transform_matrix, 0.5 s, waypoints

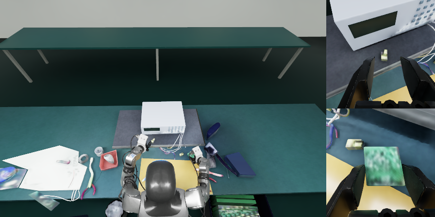R 326 -238 53, 64 27 -72, 38 -92 -1, 51. L 376 87 205, 78 -37 -51, -43 -90 1, 37. Camera -127 14 1111, 66 -4 -75, -4 -100 1
right matrix: 0.670 0.382 0.636 0.326 0.270 -0.924 0.271 -0.238 0.691 -0.009 -0.723 0.053; gripper: 0.051
left matrix: 0.466 -0.427 0.775 0.376 -0.212 -0.904 -0.370 0.087 0.859 0.008 -0.512 0.205; gripper: 0.037

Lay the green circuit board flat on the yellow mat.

right matrix: 0.675 0.377 0.634 0.277 0.264 -0.926 0.270 -0.184 0.689 -0.015 -0.724 0.046; gripper: 0.033
left gripper: 0.038
